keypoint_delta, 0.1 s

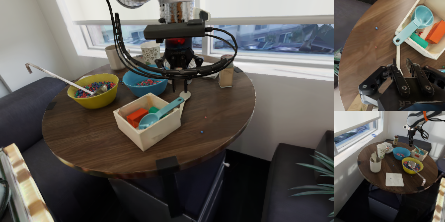R 8 278 478, -4 98 -20, -97 1 23, 31. Camera 354, -7 60 80, 99 11 0

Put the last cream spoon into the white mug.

R497522494495500502504500500
